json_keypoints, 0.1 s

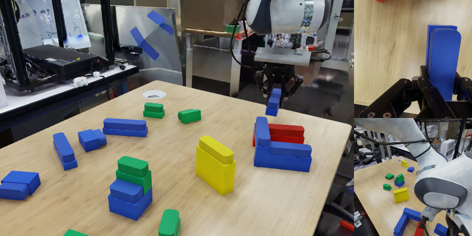R 424 -335 73, 0 0 -100, 93 35 1, 32. Camera 44 475 432, 63 -64 -44, -72 -70 0
{"arm": {"points": [423.4, -335.1, 193.2, 399.7, -343.9, 73.1, 448.2, -325.5, 73.4]}}

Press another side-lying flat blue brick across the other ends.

{"arm": {"points": [370.3, -289.0, 237.2, 361.1, -293.7, 117.2, 379.4, -285.3, 117.2]}}
